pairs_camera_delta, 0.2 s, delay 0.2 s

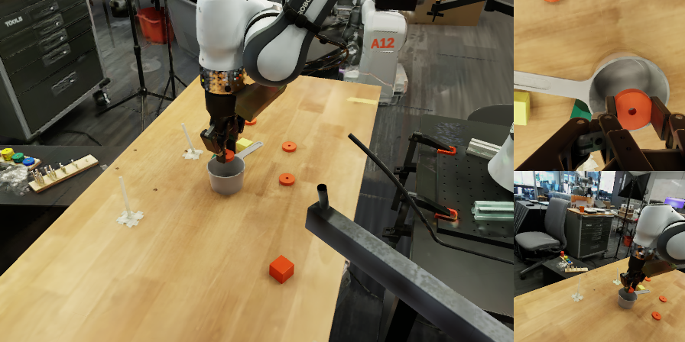R -67 -39 922, -1 77 64, -51 55 -66, 36. Camera 639, 0 -78 -62

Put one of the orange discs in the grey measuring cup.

position x=-4 y=+6 z=+5 rotation rx=-1.7 ry=+0.1 rz=-1.6 grip=-36
